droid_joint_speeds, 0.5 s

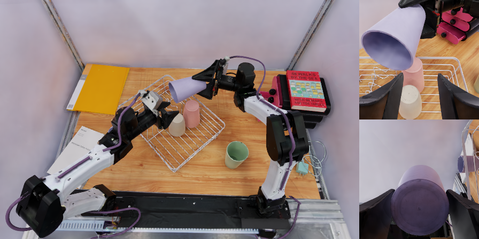R joints 13 109 74 33 -61 90, 416 -39 284, 27 96 -1, -3 -1 -100, 70. L joints -35 63 40 22 13 0, 296 51 290, 66 -75 -2, -75 -66 1, 45. Camera -167 9 974, 52 2 -86, 1 -100 -1

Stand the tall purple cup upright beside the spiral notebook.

[0.15, 0.00, 0.00, 0.01, 0.00, 0.01, 0.65, 0.11, 0.07, -0.05, 0.16, 0.25, -0.01, 0.47]
